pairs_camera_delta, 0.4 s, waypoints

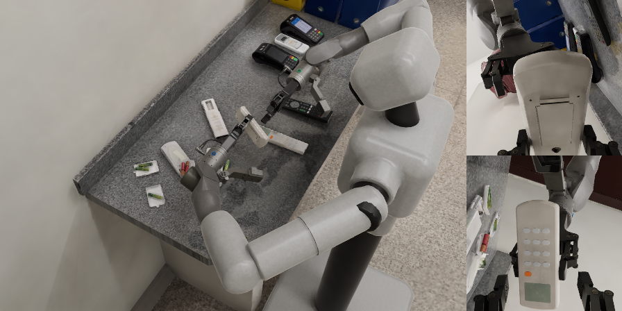R 102 -122 1416, -62 69 -38, 14 -38 -91, 64. L 35 -93 1396, 51 -63 59, -33 49 81, 48. Camera 1169, 0 -63 -77

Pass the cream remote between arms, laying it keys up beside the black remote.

R: position x=-6 y=+4 z=-9 rotation rx=-2.7 ry=-2.1 rz=+1.2 grip=+1 | L: position x=-2 y=-8 z=-8 rotation rx=+5.2 ry=+4.4 rz=-5.2 grip=-15
